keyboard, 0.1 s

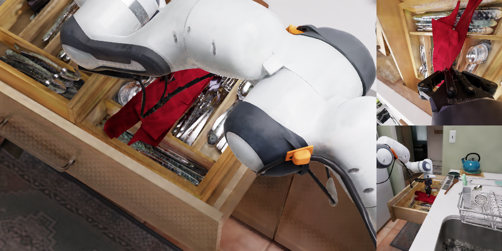R -41 1148 792, 44 89 -11, -77 43 47, 9. Camera 1027, 0 86 52, 100 0 0

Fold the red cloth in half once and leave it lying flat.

> x9
